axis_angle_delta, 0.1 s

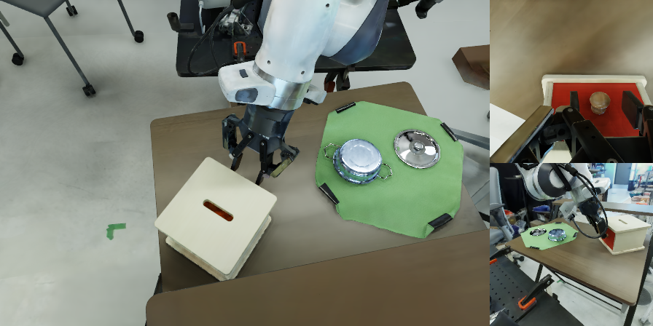R 650 -106 74, 34 -24 -91, 54 84 -2, 50. Camera 924 -115 642, -46 1 -89, 0 100 1

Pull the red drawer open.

position: 0.8 -0.2 -1.2; rotation: 0.82 -0.53 -0.20 0.9; gripper: 5.0
